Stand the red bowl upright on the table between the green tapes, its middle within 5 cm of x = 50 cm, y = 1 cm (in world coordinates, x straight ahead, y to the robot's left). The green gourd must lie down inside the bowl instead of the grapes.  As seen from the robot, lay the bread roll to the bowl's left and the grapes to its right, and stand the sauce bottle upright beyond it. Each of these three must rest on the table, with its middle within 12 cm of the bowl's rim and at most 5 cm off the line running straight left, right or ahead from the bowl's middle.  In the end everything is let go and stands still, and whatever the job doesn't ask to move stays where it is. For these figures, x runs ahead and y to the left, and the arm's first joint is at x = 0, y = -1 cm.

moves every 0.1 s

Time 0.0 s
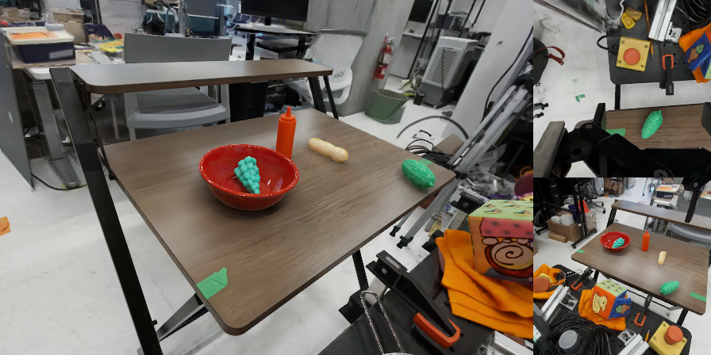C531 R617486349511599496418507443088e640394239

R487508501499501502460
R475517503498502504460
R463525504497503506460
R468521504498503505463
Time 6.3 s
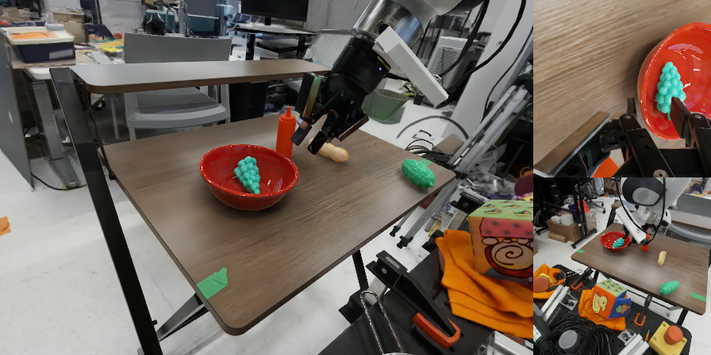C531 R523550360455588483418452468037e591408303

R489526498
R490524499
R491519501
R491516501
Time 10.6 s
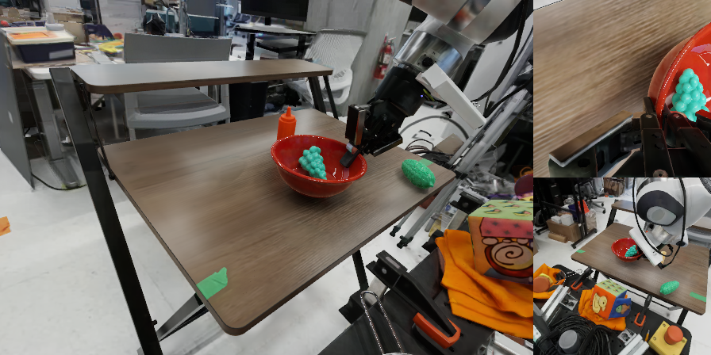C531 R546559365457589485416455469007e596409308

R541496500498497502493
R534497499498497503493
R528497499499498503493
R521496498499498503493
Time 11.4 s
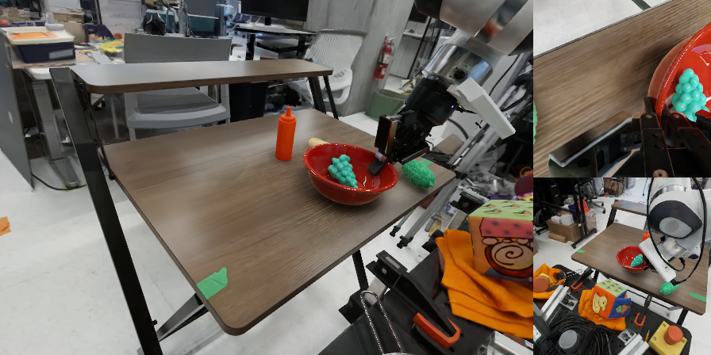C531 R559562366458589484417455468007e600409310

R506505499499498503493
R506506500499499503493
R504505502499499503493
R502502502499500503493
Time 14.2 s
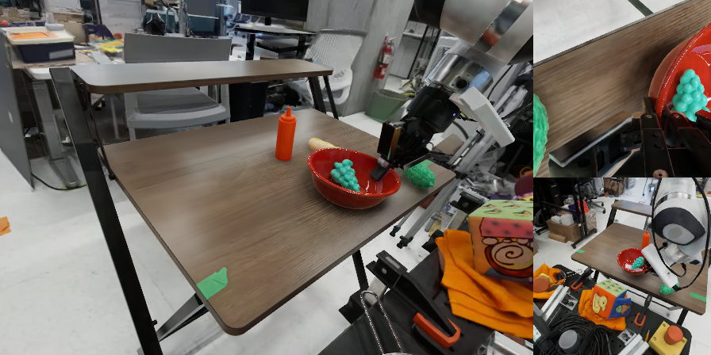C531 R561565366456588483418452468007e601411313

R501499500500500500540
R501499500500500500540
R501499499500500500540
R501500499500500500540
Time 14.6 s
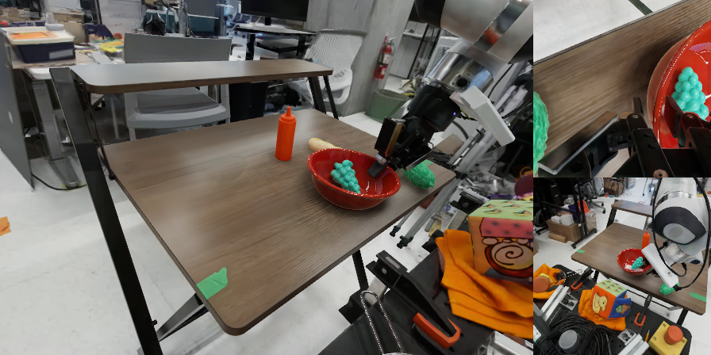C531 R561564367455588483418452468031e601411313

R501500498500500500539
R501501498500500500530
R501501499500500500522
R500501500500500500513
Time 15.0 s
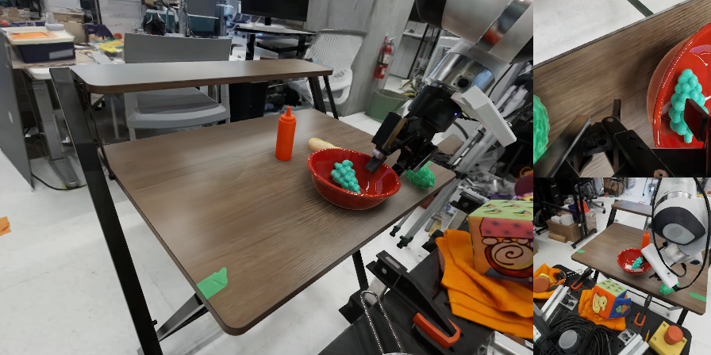C531 R561564366455588483418452468064e601411312

hold
hold
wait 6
R504485509502495496500
R507469518504491492500
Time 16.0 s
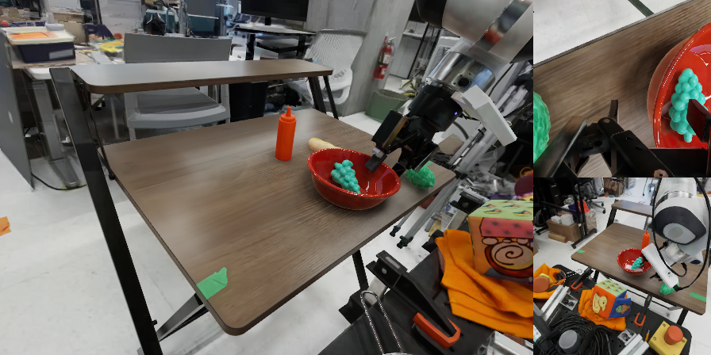C531 R562563367457588483418453466066e601410312

R502463529506487487500
R492461535507486485500
R487471529506488487500
R481482530506487487500
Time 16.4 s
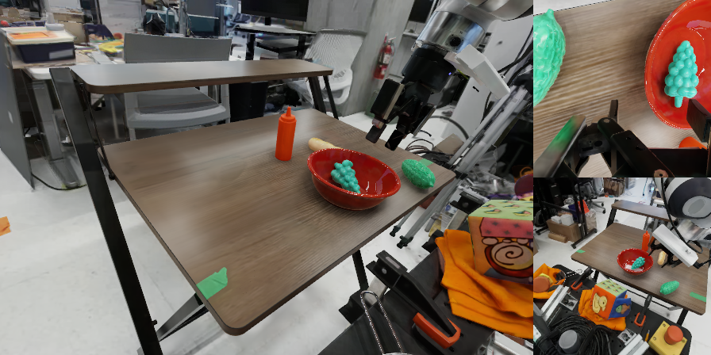C531 R560552377469594485419465453066e600407307

R479492532506486485500
R483497531506488486500
R479502535507488486500
R478507536507488486500
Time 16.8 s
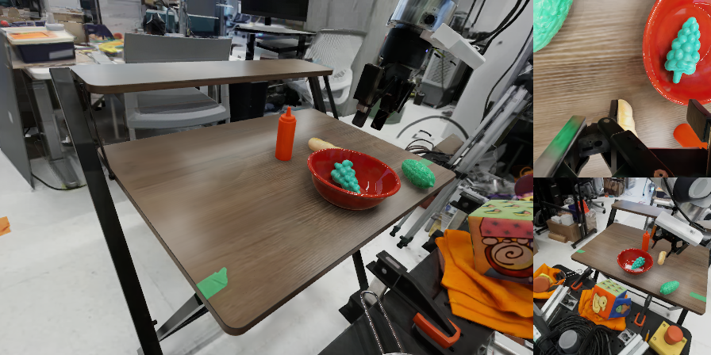C531 R555548384481597489423478441066e596408306

R479509535507488487500
R484510528505491490500
R486510525505493491500
R489509523504493491500
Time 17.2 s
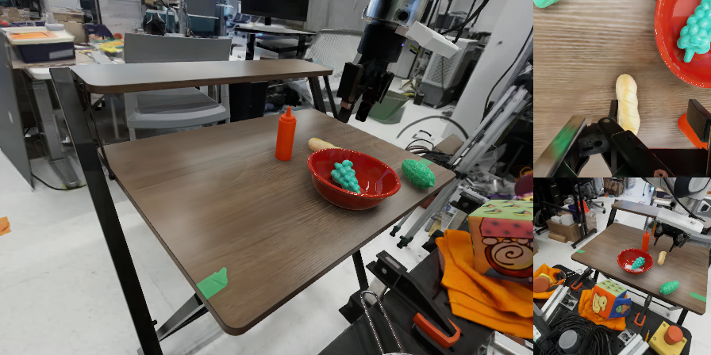C531 R550548391488599493427487433066e591412308

R490508522505494491500
R489507519504494492500
R490507517504495493500
R491507515503496493500
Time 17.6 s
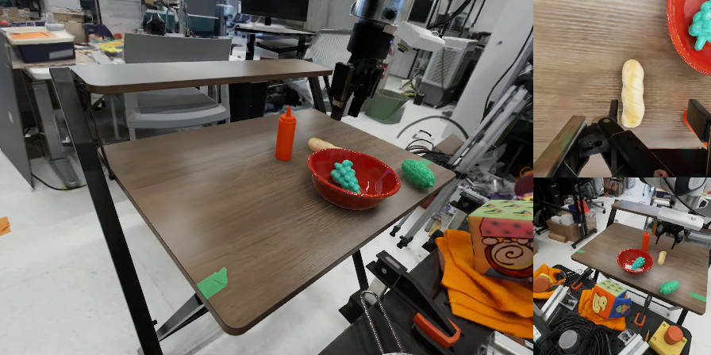C531 R547548395492600496430492429066e588414309

R492507514503496493500
R492507514503496493500
R492507514503496493500
R494507511503497494500
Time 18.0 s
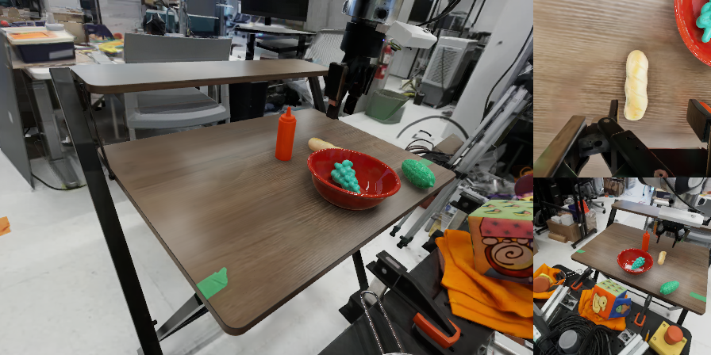C531 R545548397495600498432495427066e587415309

R495507509502498495500
R497507507501499495500
R498506506501499496500
R498506506501499496500
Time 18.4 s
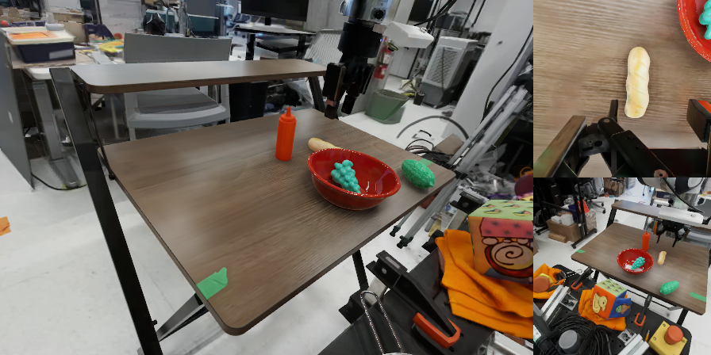C531 R545549398496600499433496426066e586416309

R498506505501499496500
R498505504501499496500
R498504503
R499503502
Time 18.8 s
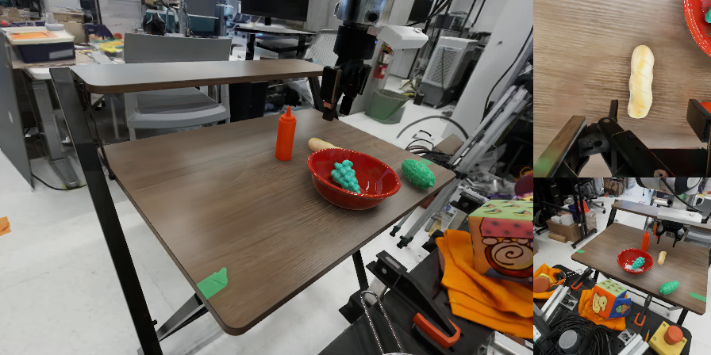C531 R544550399499600499433499426066e584418310

hold
hold
R501498500
R501498499
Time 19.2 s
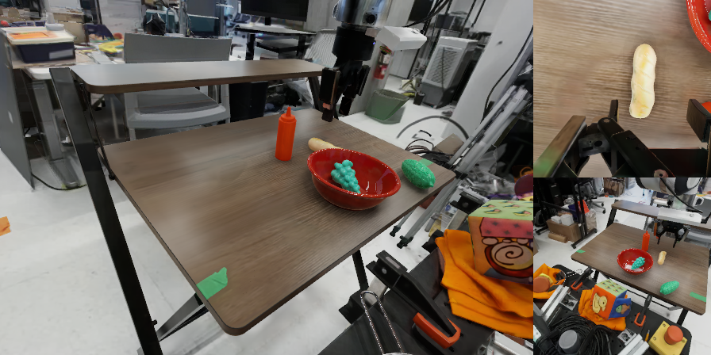C531 R544550400500600500433500426066e584418310

R500498499
R500499498
R500499498
R500499498
R500499498
R500499498
R500499498
R500499498
R500499498
R500499498
R500499498
R500499498
R500514499
R500527499500501501500
R500536500
R500534504
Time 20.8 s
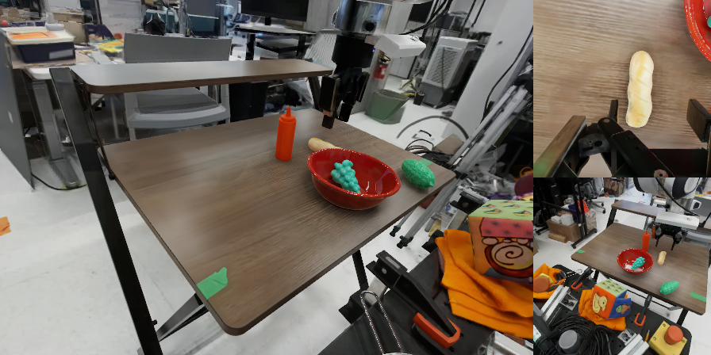C531 R545555397501600498433499425066e583420311

R499534507
R498531509
R496529510502502502500
R495526510502502502500
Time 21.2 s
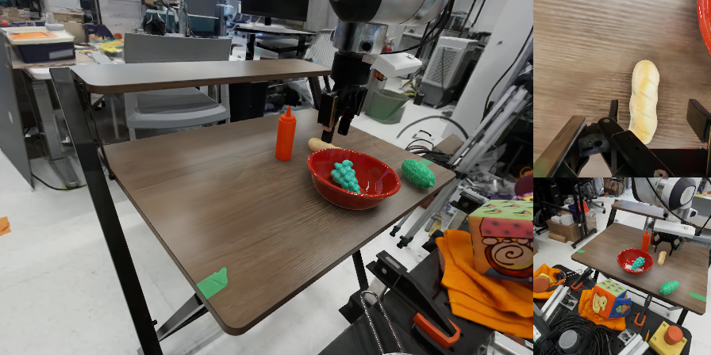C531 R546562397502600498433500425066e582423313

R494523511501502502500
R493521511501502503500
R493520512501503503500
R493519512502503503500
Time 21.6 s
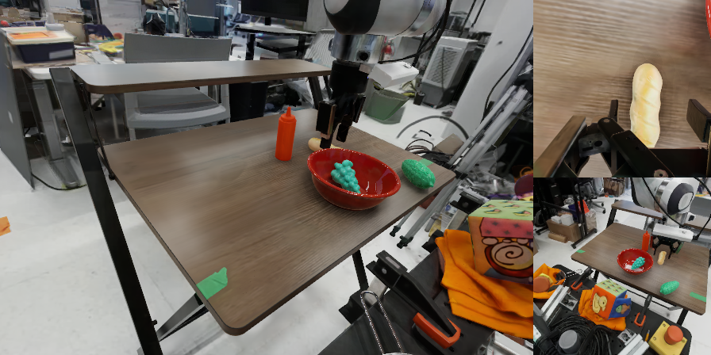C531 R546565397502600498433500426066e581425315

R493519512502502503500
R493518511502502503500
R493515510502502503500
R494512510502502503500
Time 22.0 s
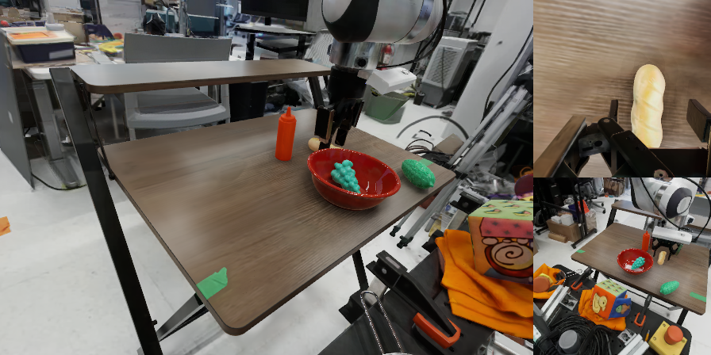C531 R546568397502600498433500426066e581427315

R494510511501502503500
R494509510501502503500
R494509510501502502500
R494510509501502502500
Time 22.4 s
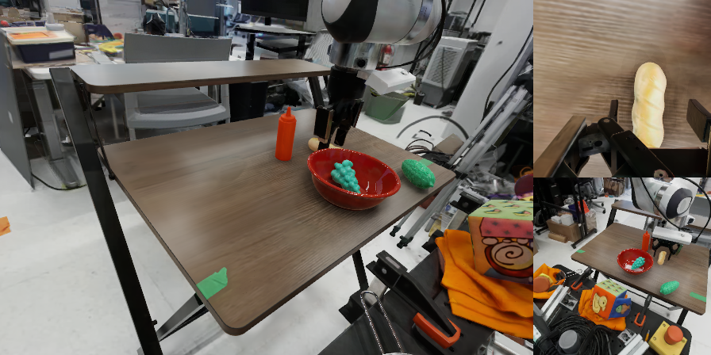C531 R546568398501600499432500427066e581427316

R495509508
R496508507
R498504505
R499501503
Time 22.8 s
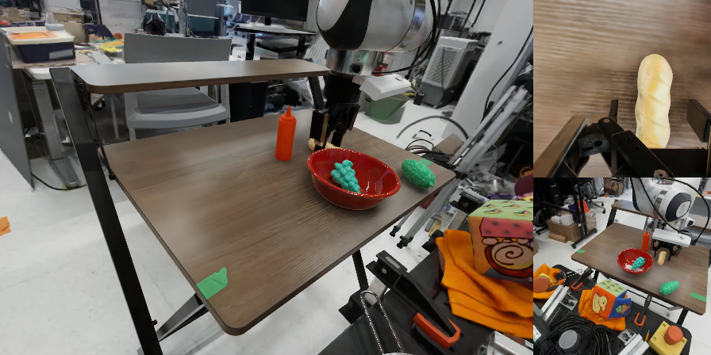C531 R545571400500600499431499428066e580430317

hold
R500497499
R501498498
R501498498
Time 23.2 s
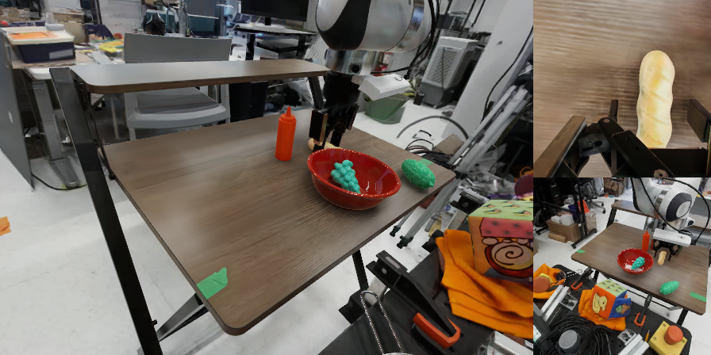C531 R544571400500600500431500427066e580430317

R501498497
R501498497
R501498497
R501498497
R501498498
R501498498
R501498498
R501498498
R501498498
R501498498
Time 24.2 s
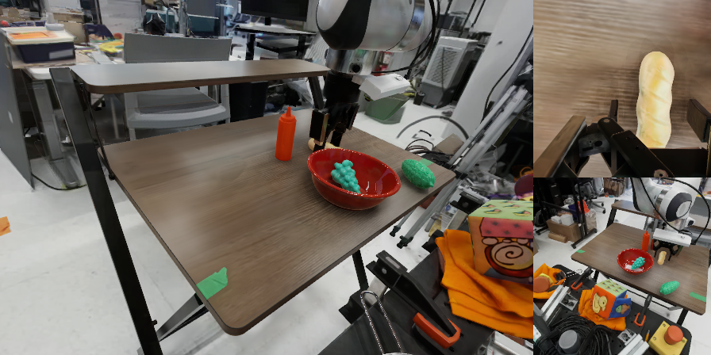C531 R544570400500600499431499427066e580430317

R501499498
hold
hold
hold
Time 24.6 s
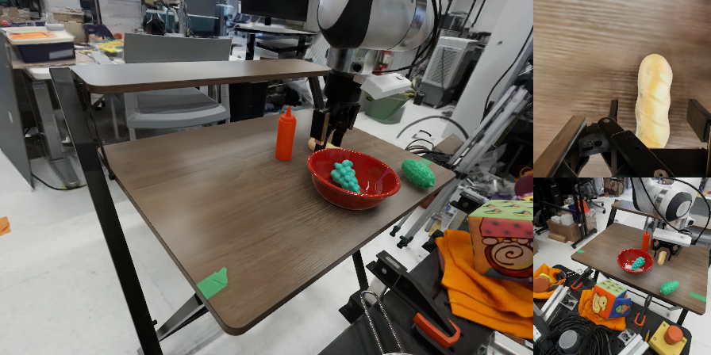C531 R545570399500600499431499427066e580429317

hold
hold
R500500501500500500460
R500500501500500500460
R500500501500500500460
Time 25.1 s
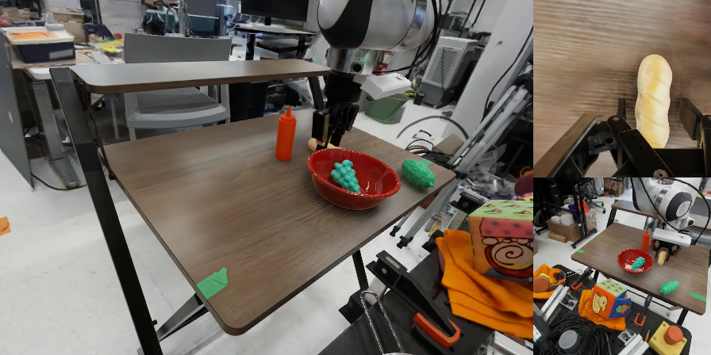C531 R545570399500600499431499427049e580429317

R500500501500500500460
R500500501500500500460
R500500501500500500465
R500500501500500500473
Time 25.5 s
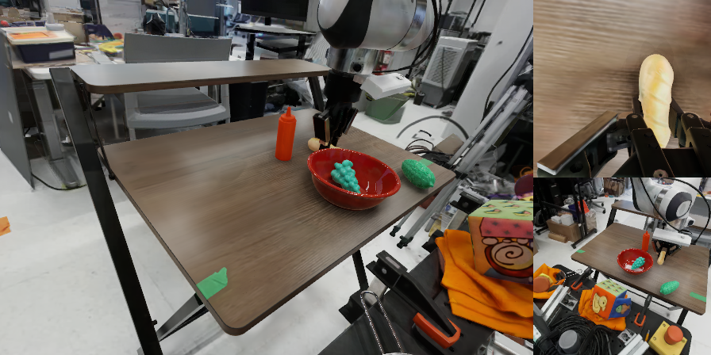C531 R545570399500600499431499427027e580429317

R500500501500500500473
R500500501500500500473
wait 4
R499477499
R499453498
R497436483
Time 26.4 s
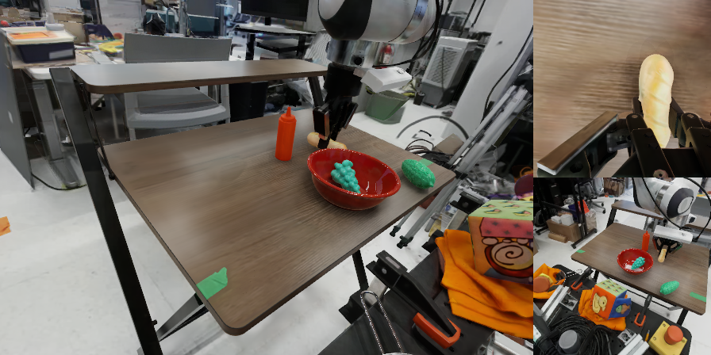C531 R543565401498600500431499427027e581426315

R498428467
R499443451
R500461442500500497490
R500477438500501496490
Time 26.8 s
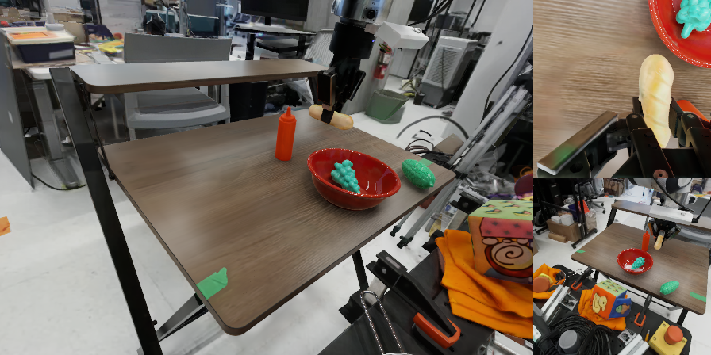C531 R539548390496600499433496426027e585414306

R504489452500501496490
R502494457502501496490
R500497459502502497490
R497498456503502497490
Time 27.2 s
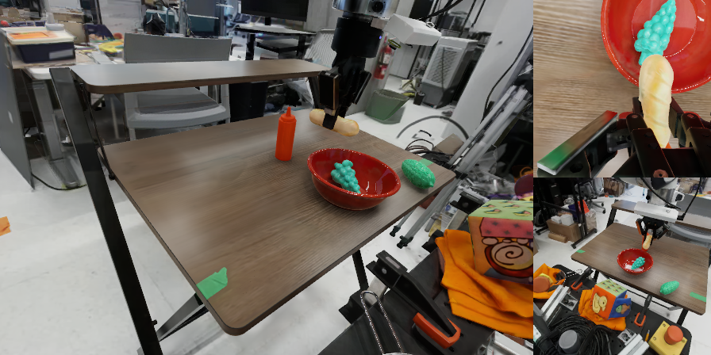C531 R537546377497600497433496426027e587408300

R497498463503502497490
R493497462503501497490
R490496462503501498490
R487496459503501498490
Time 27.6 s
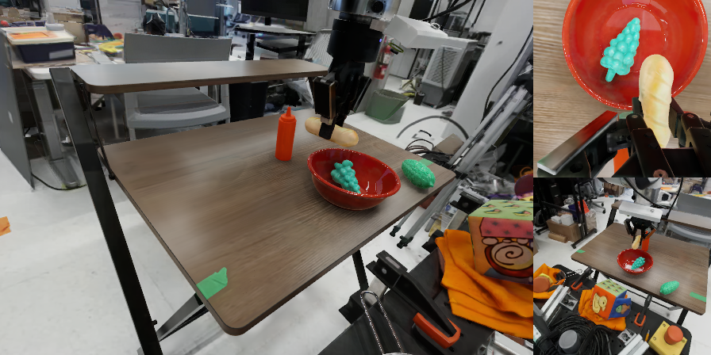C531 R534546366498600497433497426027e587405295

R490497466503501498490
R486497465502502498490
R483498465502502498490
R478498463503502499490
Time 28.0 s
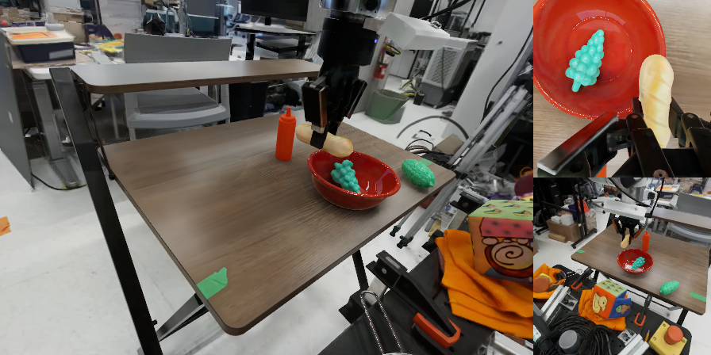C531 R528546355498600497432497426027e587404290

R482499470503501499490
R481503470503501499490
R479506470503501499490
R476509468503501498490
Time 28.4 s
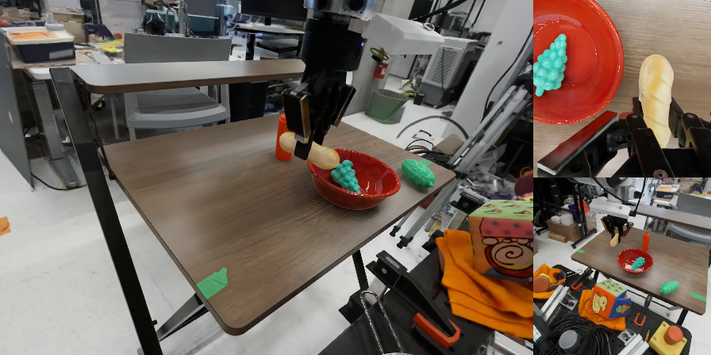C531 R521547346498600497433497426027e585403287

R480509474503501498490
R481519478502501498490
R482530482503502498490
R483539485503502498490
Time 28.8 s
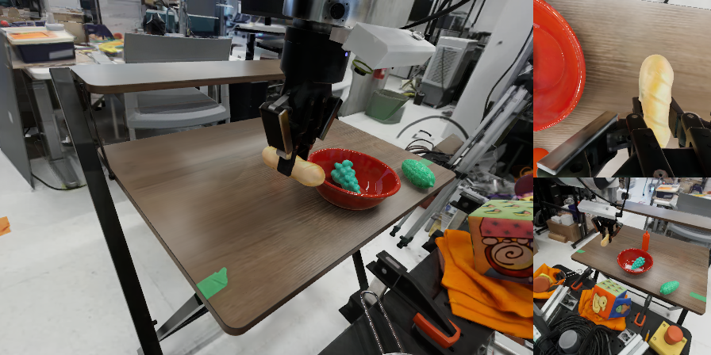C531 R515550338498600498433497426027e582405286

R485536489503502498490
R488536494
R490533500
R492530503
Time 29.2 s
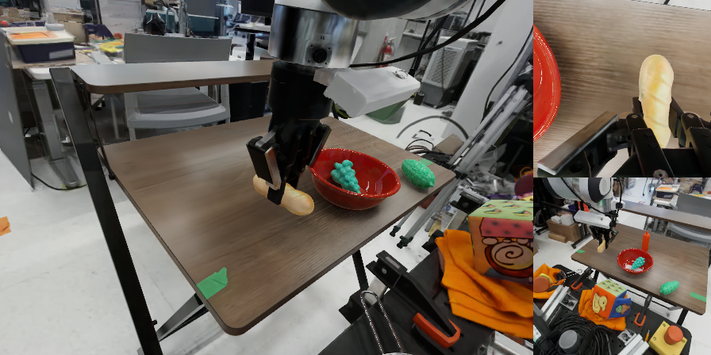C531 R514559334500600499433499426027e577409287

R492528503
R492525503
R492521502
R493519502
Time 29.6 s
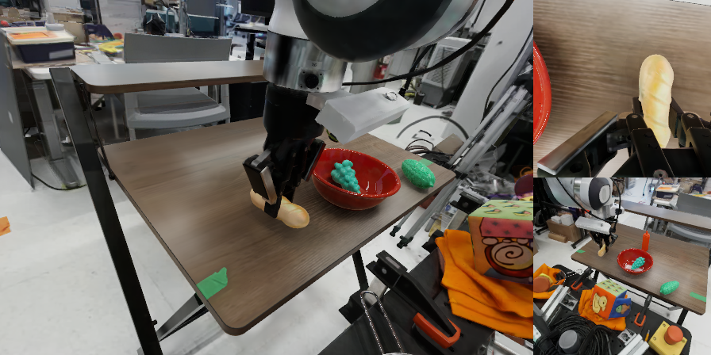C531 R513564334500600499433500426027e574412288

R493517502
R494517502
R494517502
R494515503
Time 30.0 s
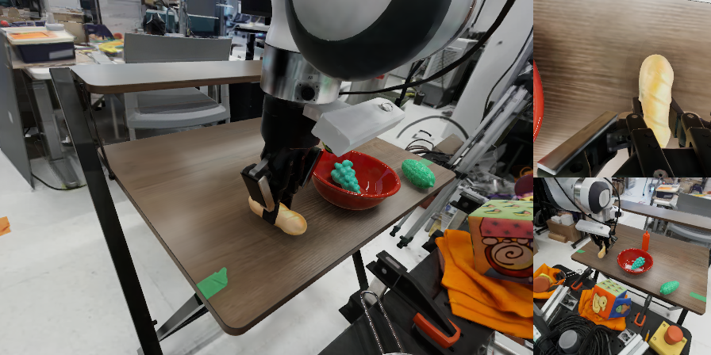C531 R513567334500600499433500426027e572414289

R494512503
R494510503
R494508503
R495507502
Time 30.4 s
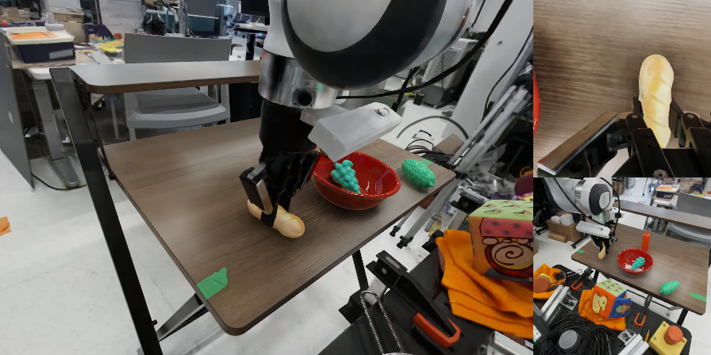C531 R513568335500600500433500426027e571415289

R496506502
R497505501
R499503501
hold
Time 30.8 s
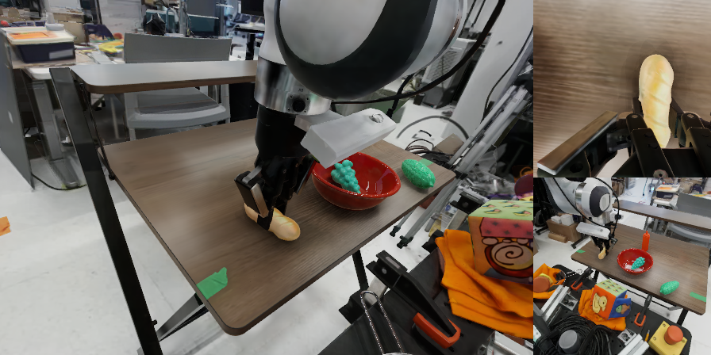C531 R512570335500600500431500427027e570416290

hold
hold
hold
hold
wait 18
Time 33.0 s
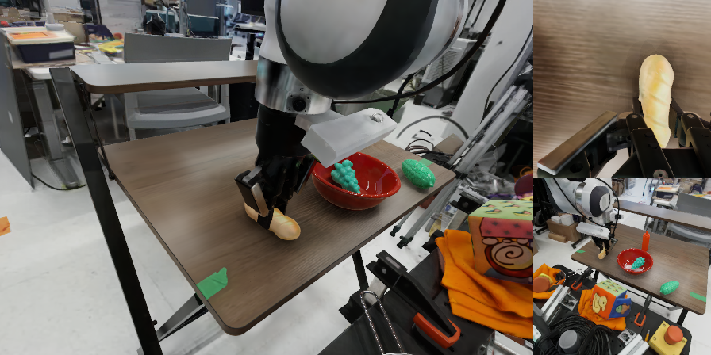C531 R512570335500600500431500427027e570416290

hold
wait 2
R500500500500499500529
R500500500500499500529
R500500500500499500529
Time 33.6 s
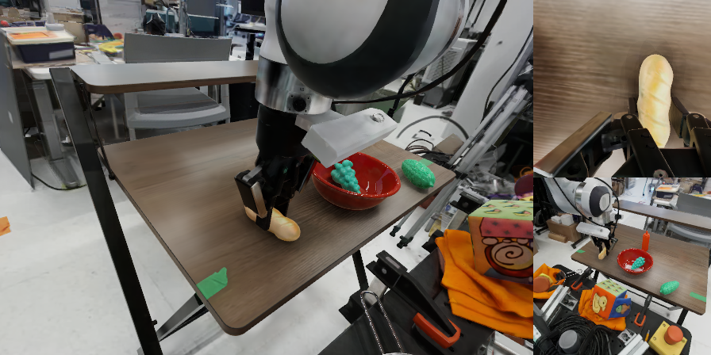C531 R512570335500600500431500427039e570416290

R500500500500500500521
R500500500500500500512
hold
hold
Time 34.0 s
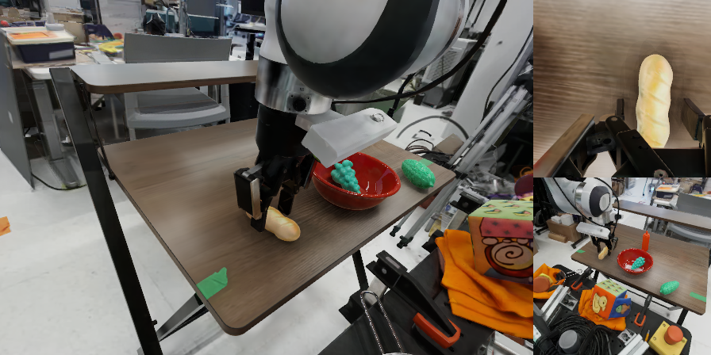C531 R512570335500600500431500427056e570416290

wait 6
R504478504500504500500
R508456508500508500500
R522443519500514500500
R535437528499519500500
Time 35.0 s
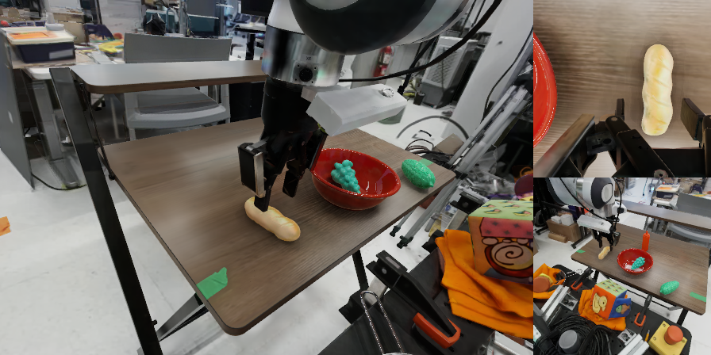C531 R512563337499600500428499430056e574412289

R543450531499520499500
R545465530499519499500
R543479529499518499500
R530490518500513498500
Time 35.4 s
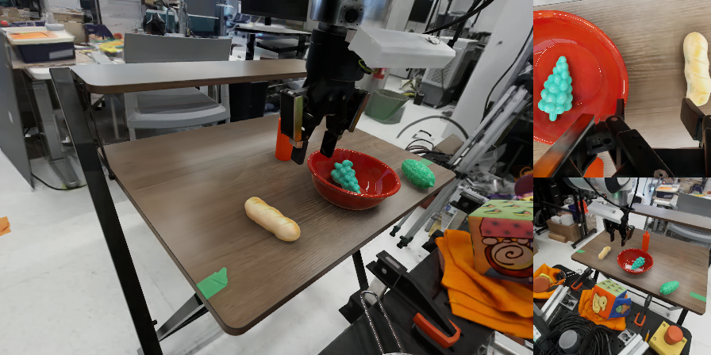C531 R524549348498600500417498444056e585404288

R527495519500513498500
R527497521500513499500
R530497525499514499500
R526497523499512499500
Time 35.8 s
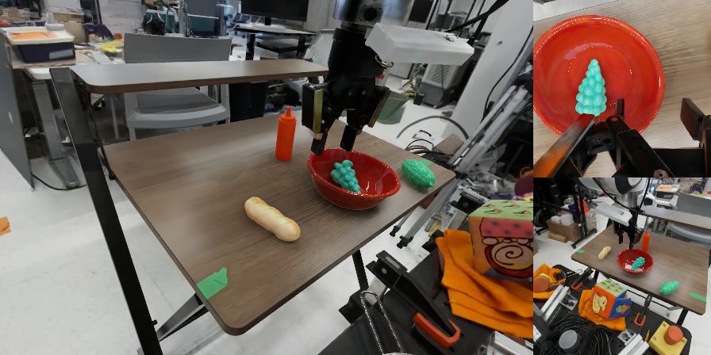C531 R534548355499600500411499454056e588403289

R524497521499512499500
R519497517499511500500
R515498514499510500500
R513498512499509500500
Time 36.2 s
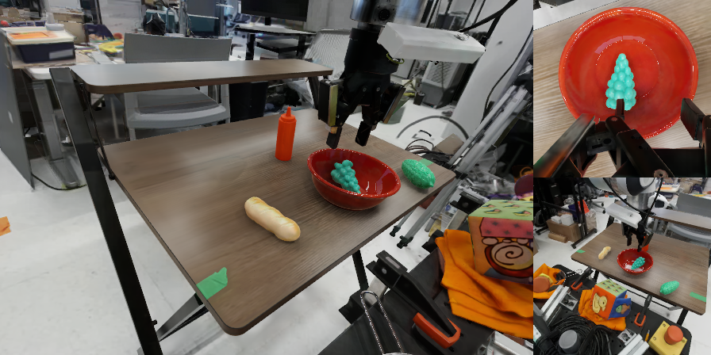C531 R541548361500600501408500461056e589403291

R510499510499508500500
R508499508499508500500
R506499506499507500500
R505499506499507501500
